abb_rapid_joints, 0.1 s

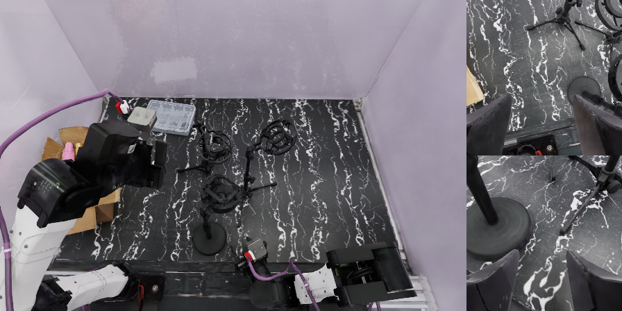R joints 97 91 13 55 67 20, 119 -24 65, 87 46 -16, 47 -88 2, 51. L joints -35 69 103 -78 -16 -15, 222 196 354, 72 -16 -67, -23 -97 -1, 65. Camera -82 4 899, 53 0 -85, 1 -100 1
T_ROB_R: MoveAbsJ [96.7,90.8,13.0,55.3,67.3,20.2], vmax, fine, tool0;
T_ROB_R: g_MoveTo 51.4;
T_ROB_L: MoveAbsJ [-35.4,68.8,102.7,-78.5,-16.5,-14.8], vmax, fine, tool0;
T_ROB_L: g_MoveTo 65.1;

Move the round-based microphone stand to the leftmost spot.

T_ROB_R: MoveAbsJ [98.7,95.8,15.1,65.7,66.4,14.6], vmax, fine, tool0;
T_ROB_R: g_MoveTo 51.6;
T_ROB_L: MoveAbsJ [-35.2,68.7,104.1,-79.1,-17.6,-15.5], vmax, fine, tool0;
T_ROB_L: g_MoveTo 64.2;
